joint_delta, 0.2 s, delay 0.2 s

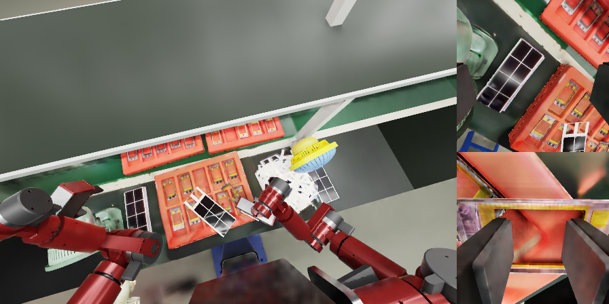R joints 129 -108 -118 -82 6 124 78, 244 -104 71, -1 0 -100, -67 -74 1, 32. L joints -138 -113 88 -113 36 142 -23, 419 430 299, 27 1 -96, 64 -75 17, 78. Camera 275 -8 904, 30 -8 -95, -25 -97 0

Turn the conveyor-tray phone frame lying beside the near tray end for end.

R515491506489498525501507
